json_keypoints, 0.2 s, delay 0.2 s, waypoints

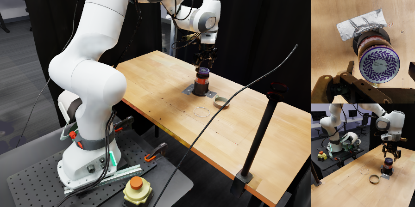R 668 114 137, 1 -1 -100, 100 -8 1, 88. Camera -192 -560 674, 50 64 -58, 78 -62 0
{"arm": {"points": [667.6, 115.6, 256.8, 614.8, 118.4, 136.4, 722.1, 109.9, 137.2]}}

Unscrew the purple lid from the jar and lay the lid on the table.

{"arm": {"points": [666.6, 114.5, 256.6, 613.1, 117.9, 136.6, 720.0, 109.1, 136.6]}}
